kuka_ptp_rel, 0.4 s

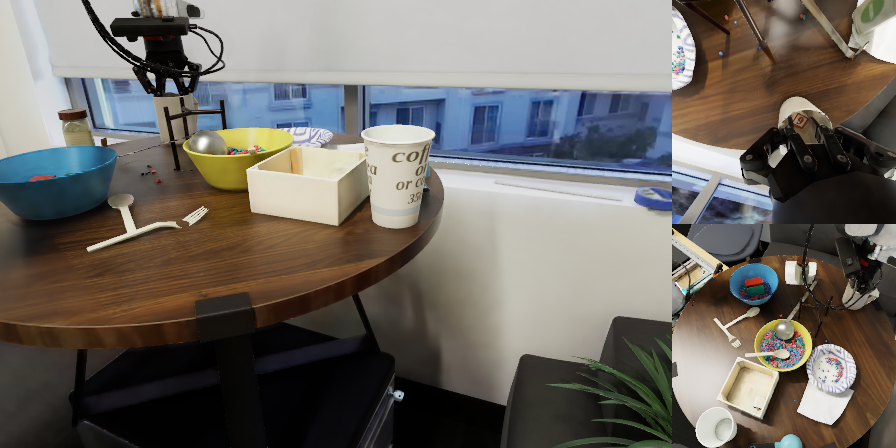R joints 39 43 -5 -67 3 110 -11, 607 445 74, 0 0 -100, -72 69 0, 34. Camera 153 -481 245, 64 64 -42, 70 -72 -2

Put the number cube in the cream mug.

PTP_REL {A1 0.10, A2 -0.56, A3 -0.11, A4 1.42, A5 0.01, A6 -2.05, A7 0.07}
GRIP(33.2)
